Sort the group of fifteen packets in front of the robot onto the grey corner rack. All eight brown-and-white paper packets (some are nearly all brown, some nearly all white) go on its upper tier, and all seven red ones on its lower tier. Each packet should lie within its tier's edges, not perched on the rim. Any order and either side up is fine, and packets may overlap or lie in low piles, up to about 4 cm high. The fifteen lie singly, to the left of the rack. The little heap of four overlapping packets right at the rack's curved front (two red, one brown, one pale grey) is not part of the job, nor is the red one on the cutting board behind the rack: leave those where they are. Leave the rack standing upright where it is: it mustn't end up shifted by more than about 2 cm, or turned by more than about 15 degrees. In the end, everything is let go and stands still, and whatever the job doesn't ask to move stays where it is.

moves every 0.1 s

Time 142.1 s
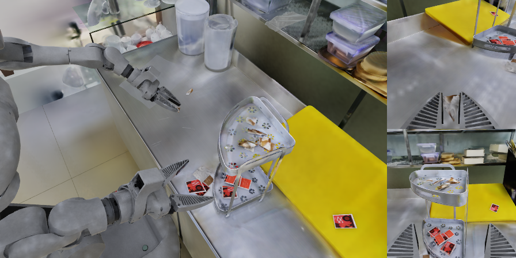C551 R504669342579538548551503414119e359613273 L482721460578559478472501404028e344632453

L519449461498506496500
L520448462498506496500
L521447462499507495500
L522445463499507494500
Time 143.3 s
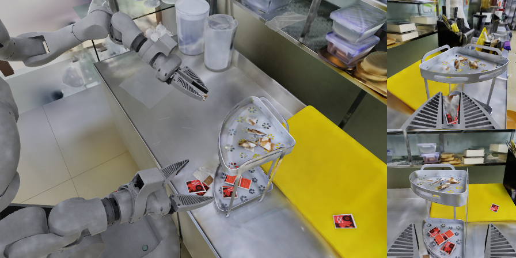C551 R504669342579538548551503414119e359613273 L510655412578540452448500414028e363632458

L542461460500504497500
L550475459501503499500
L557487462502502501500
L558497465503501503500
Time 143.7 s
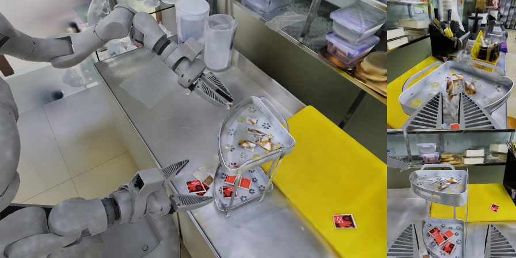C551 R504669342579538548551503414119e359613273 L526650397576541450445500416028e385633457

L556501468503500503500
L546515472505500506500
L538527476506500508500
L527523484505500506500
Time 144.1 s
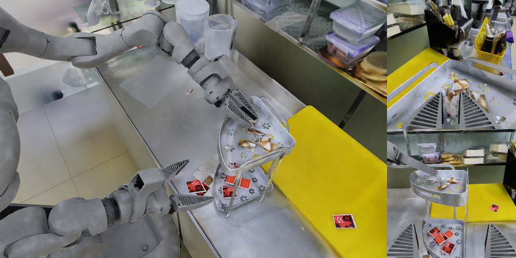C551 R504669342579538548551503414119e359613273 L546659384571552453445500416028e410627450

L519516490504500504500
L510508496502500502514
L504501498501500501512
L501499500501500500507
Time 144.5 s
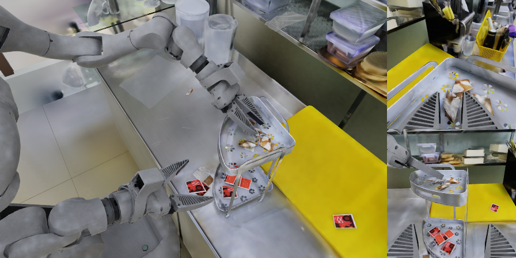C551 R504669342579538548551503414119e359613273 L549662383569556454445500416039e415625447

hold
hold
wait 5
L493490504498500497500
L487481509497500495500
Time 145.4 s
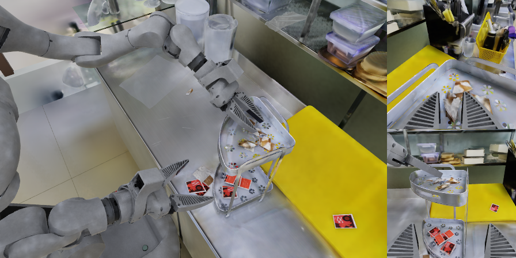C551 R504669342579538548551503414119e359613273 L548659384571554454445501416039e412626449

L474472517494500493500
L463467521493501491500
L450479529495501492493
L441492534496500495493
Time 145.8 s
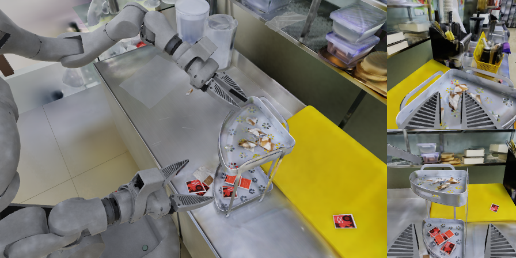C551 R504669342579538548551503414119e359613273 L533646395577540451445502416034e392631455

L440505540497497498500
L443513542498496499500
L454529544499490501500
L464542547500485503500
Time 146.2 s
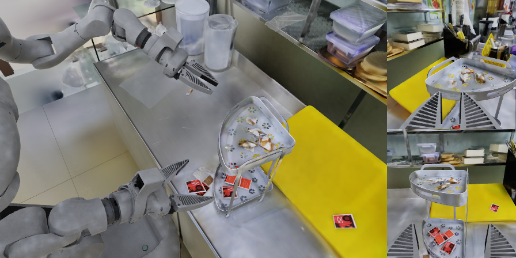C551 R504669342579538548551503414119e359613273 L514651415584538460456502410032e364635456

L473551546500482505500
L481554548500480505500
L485554548500479505500
L486553548499479505500
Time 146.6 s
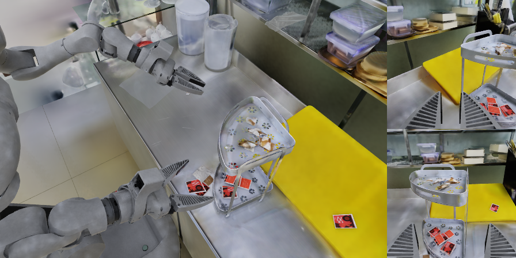C551 R504669342579538548551503414119e359613273 L507671436589544486484502401032e350640447

L486552549499478505500
L486551551499478505500
L487551550498478505500
L487551551498478504500
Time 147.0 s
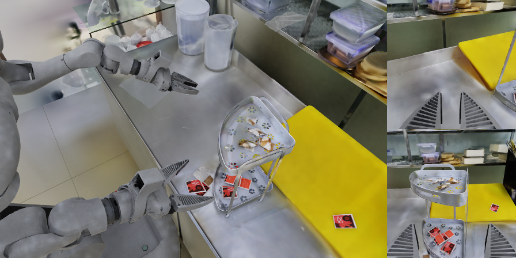C551 R504669342579538548551503414119e359613273 L502689455586549511512502401032e347647439

L488551549497479504500
L488551549497479504500
L489550550497478504500e521519474
L491548550497478504500e527518476
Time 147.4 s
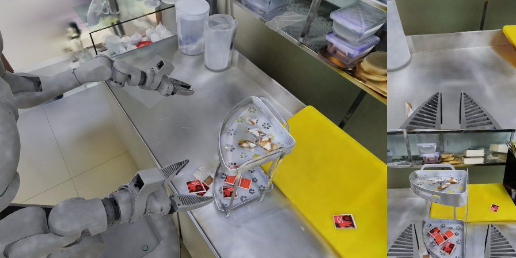C551 R504669342579538548551503414119e359613273 L496710476576555535541502409032e352654429

L491547551497478503500
L491546553497478502500
L492544549496479502500
L493540545496481502500
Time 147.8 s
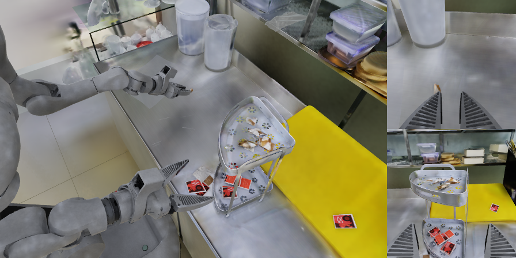C551 R504669342579538548551503414119e359613273 L491732499556561555569501428032e367659424

L497527533498486501500
L499516522499491500500
L500507511499496499500
L500501505
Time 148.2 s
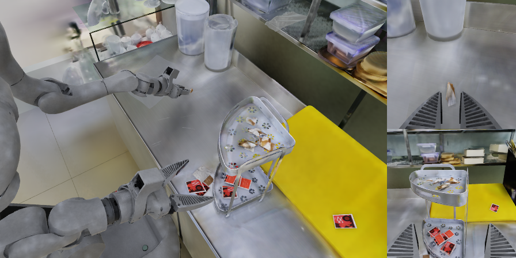C551 R504669342579538548551503414119e359613273 L490738506550563560577501436032e375658424

L500500502
hold
hold
hold
hold
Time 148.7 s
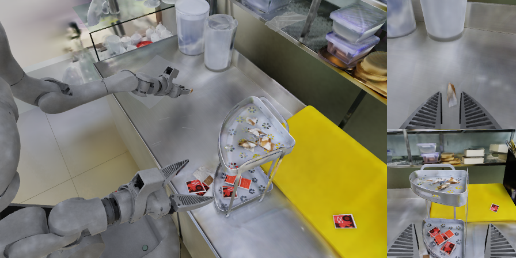C551 R504669342579538548551503414119e359613273 L490738507550563560577501436032e375658425

hold
L507506508
L514512517
L513510515
L509506509
